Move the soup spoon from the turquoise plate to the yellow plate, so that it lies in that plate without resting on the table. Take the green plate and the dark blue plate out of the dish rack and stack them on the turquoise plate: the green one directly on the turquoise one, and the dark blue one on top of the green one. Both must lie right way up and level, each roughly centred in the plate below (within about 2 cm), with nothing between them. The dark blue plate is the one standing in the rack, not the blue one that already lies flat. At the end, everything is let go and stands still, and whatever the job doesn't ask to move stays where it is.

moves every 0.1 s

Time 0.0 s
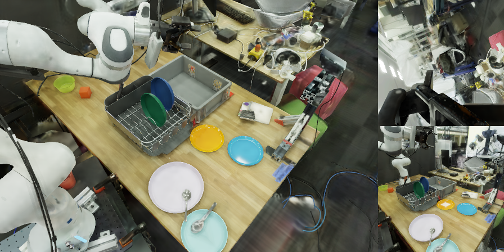C550 R510619448593528523467590526087e359593372

R503499497500501501500e502497499
R510497487502502503500e507490494
R521496472503505507500e516479488
R532498457504507510500e526468480
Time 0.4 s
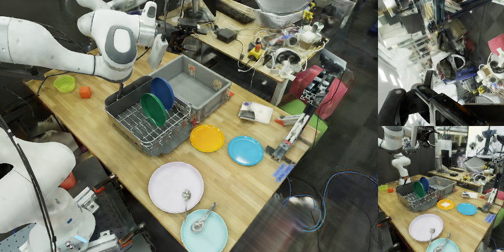C550 R516618439593533519463587532087e363588369

R538505446505508514500e534463474
R542515436506509516500e542462468
R544531427506511520500e549463463
R542548420505511523500e556467459
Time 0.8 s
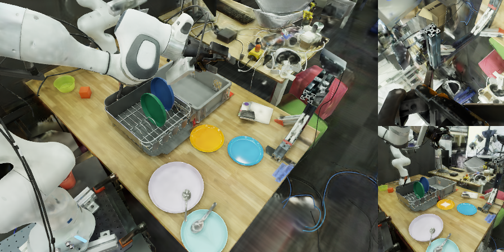C550 R535628410583555508448572547087e382574356

R536565418504510525500e562473455
R526581418504510527500e565481454
R514595422503509528500e567490454
R500602428503507529500e566499456
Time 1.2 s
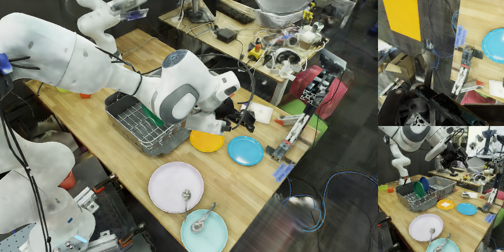C550 R544665374554584500432544559087e409567337

R486605435502506528500e563507458
R474603444502505527500e557514463
R466593454501504525500e551518468
R462580463501503522500e543519472
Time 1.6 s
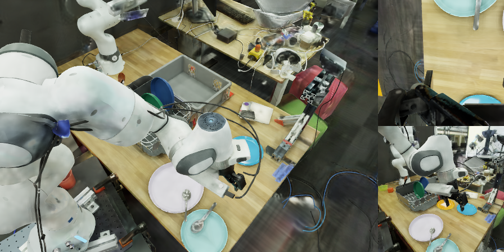C550 R532708350517599500426513566087e433572322

R464564473501502518500e534518479
R471545482501501513500e523514486
R483526489500500508500e513509493
R494508497e505503499
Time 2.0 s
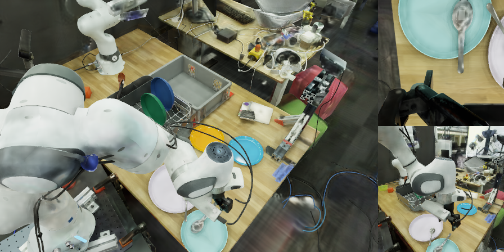C550 R522725343500600500426500567087e442578316

hold
hold
hold
hold
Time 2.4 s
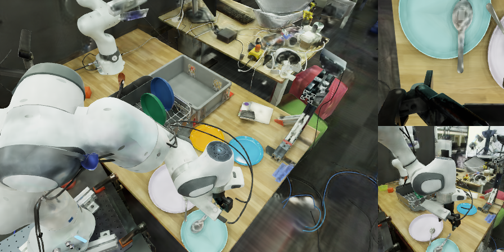C550 R522724343500600500426500567087e443578316

R503508491500500500460
R508516482500500500460
R514527470501500500460
R517531466501500500460
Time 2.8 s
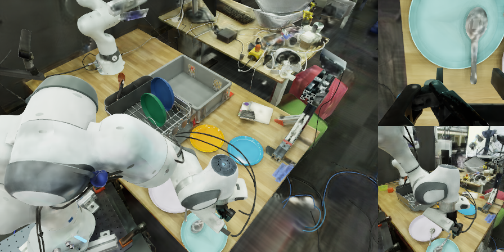C550 R525732334499600500426499567059e448583312

R518532462500499499462
R518531464499499499472
R517531466500499500482
R517530467500499500492
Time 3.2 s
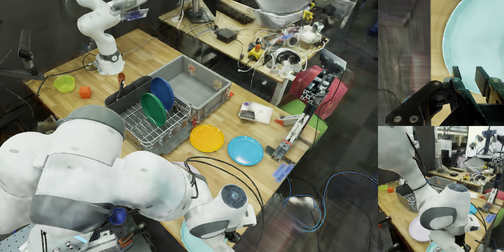C550 R532745319499600500426499567025e457593304

R512527478
R506525490
R504521499
R507518498
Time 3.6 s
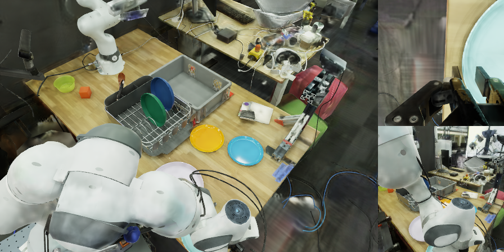C550 R534755315500600500425499567025e462601301

R509510497
R511503496
R511499495
R510500496
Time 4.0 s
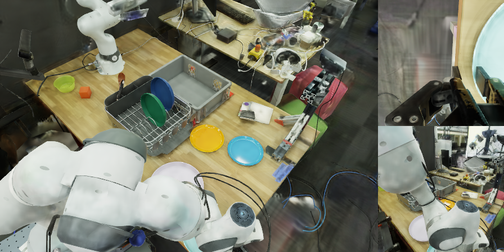C550 R538756313500600500426500567025e464603301

R506502499
R502502500
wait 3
R502500499
R504500499
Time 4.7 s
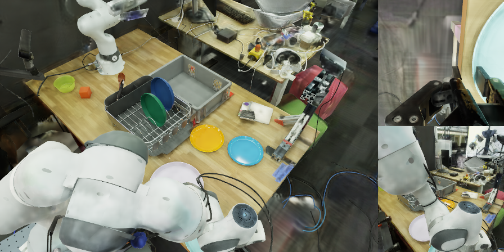C550 R539757312500600500425500567025e464604300

R504500499
hold
R500488500
R499475501
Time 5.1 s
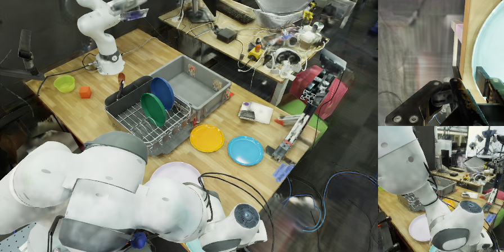C550 R540754312500600500425500567025e464603301

R490468511
R482472522
R473485537
R470491542
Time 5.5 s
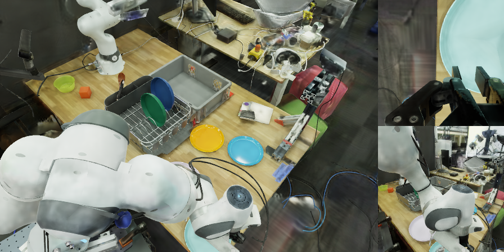C550 R532744323499600501425499566025e457593305

R468494543
R471493539
R479494528
R484496521
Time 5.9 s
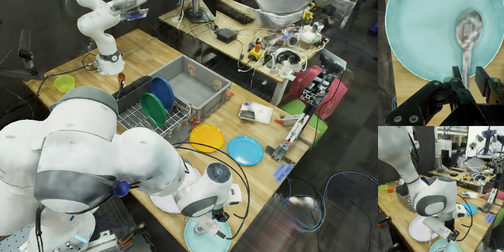C550 R521742339499600500425499566025e454588313

R493498508
R498499501
R501500498
hold
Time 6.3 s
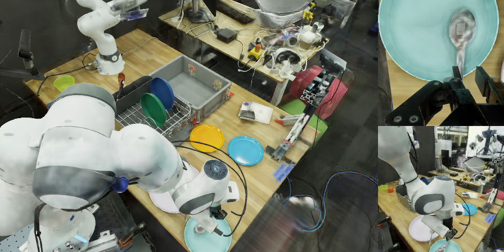C550 R520742340500600500425500567025e454587314

hold
hold
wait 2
R500511500
R500523499
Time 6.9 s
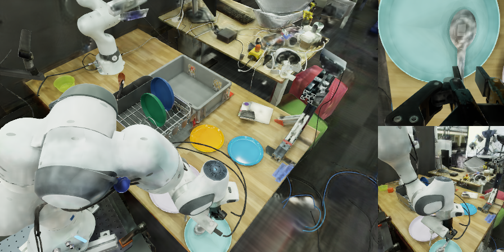C550 R520744340500600500425500567025e455588314

R501529500
R502525499
R502517499
R501515500
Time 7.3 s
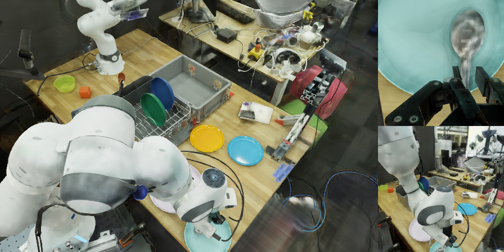C550 R520754340500600500425500567025e461595315

R502514500
R502512500
R501506500
hold
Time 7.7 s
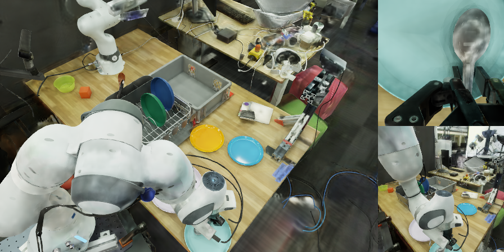C550 R520758340500600500425500567025e464598316

R501498500500499500474
R501498499500499500474
R501499499500500500477
R500500500500500500484
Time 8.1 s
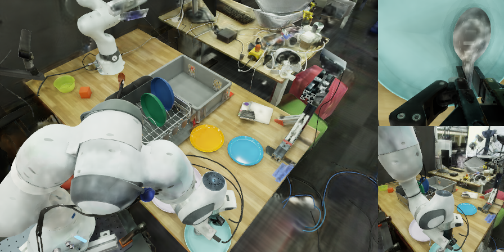C550 R520758340500600500425500566015e463597316

R500500501500500500484
R500500500500500500484
R499500500
hold
R500485500
R501471500
R499460510500499501490
R498462521500498501490
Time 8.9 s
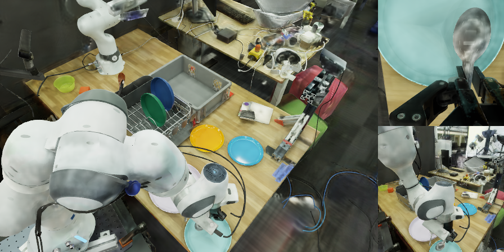C550 R521746342500600500424500565015e458591316

R499480543499495501490
R500494554499494501490
R502505564499494501490
R505505562498494501490
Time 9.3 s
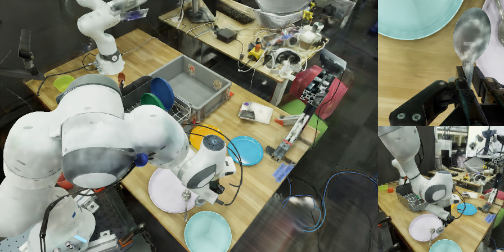C550 R520743366499600499419500558015e458590325

R505505561498493501490
R504505564498493501490
R505505563499494501490
R505505563498494501490
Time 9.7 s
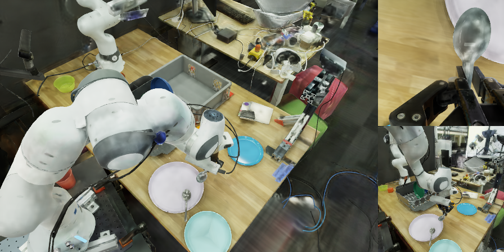C550 R521744393498600496413500549015e462597337

R505505563498493501490
R505505563498493501490
R505505563498494501490
R505505563498494501490
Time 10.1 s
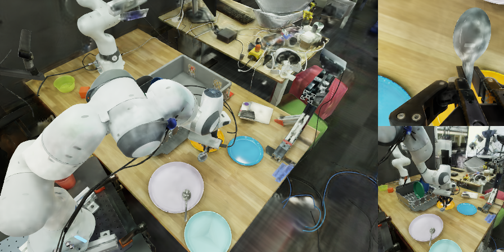C550 R522746420498600494408500540015e465608350

R505505561499494501490
R505505558499494501490
R504504541499495501490
R503503530499497501490
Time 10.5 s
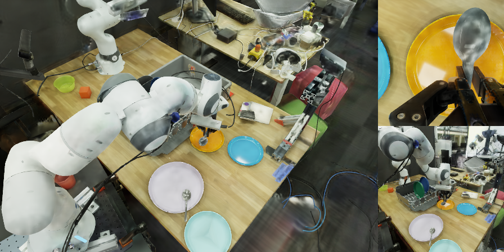C550 R522748442498600492405500532015e466620362

R502501513
R502501503
hold
hold
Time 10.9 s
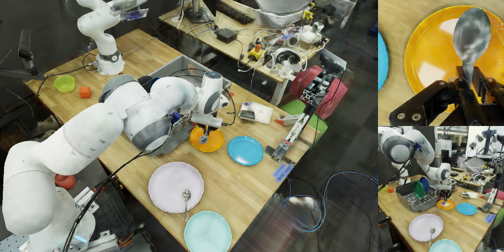C550 R523748443497600492405500532015e466622364

hold
hold
hold
hold
R502509500
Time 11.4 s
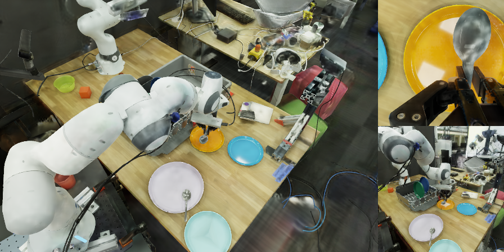C550 R523748444497600492405500532015e466623364

R505518500
R506522501
R505517502
R503510501
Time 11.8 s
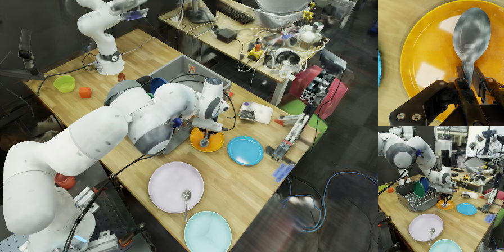C550 R524756444497600492405499532015e467628365

R502508500
R501505500
R501502501
R501499501499499500516
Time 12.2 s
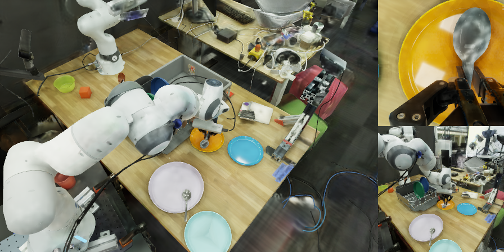C550 R524758444497600492405499532015e467630366

R501499500499500500516
R501500499500500500516
R501500500500500500515
R500500500500500500505
